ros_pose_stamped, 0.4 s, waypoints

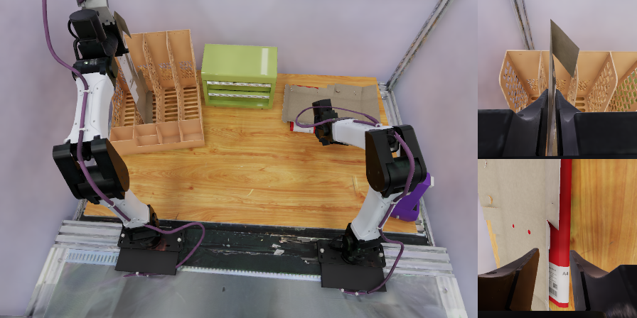R 434 -276 64, 53 -53 -66, -76 5 -65, 38. L 487 431 373, 96 22 -19, 23 -97 0, 6. Camera -197 22 895, 50 3 -87, 7 -100 0
right_pose: {position: {x: 0.4336, y: -0.2763, z: 0.0636}, orientation: {x: -0.553, y: 0.723, z: -0.410, w: 0.054}}
right_gripper: {position: 0.0384}
left_pose: {position: {x: 0.4866, y: 0.4305, z: 0.3727}, orientation: {x: -0.765, y: -0.088, z: -0.634, w: 0.072}}
left_gripper: {position: 0.0064}

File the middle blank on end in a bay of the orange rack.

right_pose: {position: {x: 0.4436, y: -0.2844, z: 0.0654}, orientation: {x: -0.533, y: 0.729, z: -0.427, w: 0.051}}
right_gripper: {position: 0.0380}
left_pose: {position: {x: 0.4918, y: 0.4280, z: 0.3626}, orientation: {x: -0.767, y: -0.092, z: -0.631, w: 0.067}}
left_gripper: {position: 0.0000}
